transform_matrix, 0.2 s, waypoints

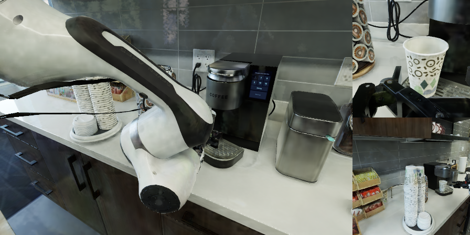R 634 -300 147, 94 30 -15, 30 -95 -1, 88. Camera 167 -546 460, 71 52 -47, 58 -81 -2
matrix: 0.146 0.304 0.941 0.634 0.037 -0.953 0.302 -0.300 0.989 -0.010 -0.150 0.147; gripper: 0.088

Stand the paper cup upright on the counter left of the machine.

matrix: 0.154 0.299 0.942 0.641 0.021 -0.954 0.299 -0.298 0.988 -0.027 -0.153 0.096
